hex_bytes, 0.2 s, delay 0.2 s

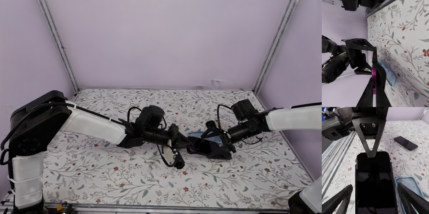R 173 543 412, -84 54 -4, -3 3 100, 90. L 99 521 404, 91 41 5, -41 91 -4, 8. Camera 643, -1 64 77, 100 1 0

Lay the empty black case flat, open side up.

8008008008098057F91DD800800800800800800FFF
